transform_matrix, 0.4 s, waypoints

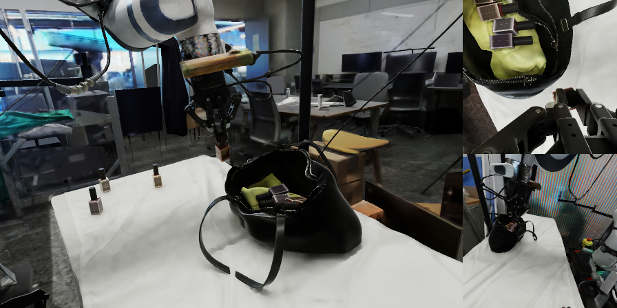R 634 68 235, 14 -9 -99, -94 32 -16, 17. Camera 317 -473 397, 51 80 -32, 83 -55 -4
matrix: -0.326 -0.935 0.137 0.634 -0.945 0.316 -0.086 0.068 0.037 -0.157 -0.987 0.235; gripper: 0.017

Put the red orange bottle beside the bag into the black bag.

matrix: -0.705 -0.660 0.260 0.624 -0.651 0.748 0.131 -0.011 -0.281 -0.077 -0.957 0.202; gripper: 0.000
